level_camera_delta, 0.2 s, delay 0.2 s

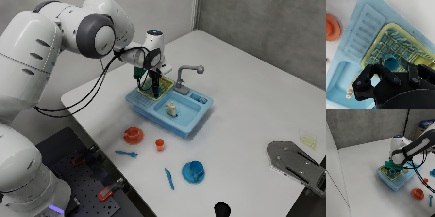R -34 790 844, -1 100 0, 2 0 100, 63. Camera 878, 0 74 67, 100 -1 0

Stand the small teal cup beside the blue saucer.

R499497499500500500499
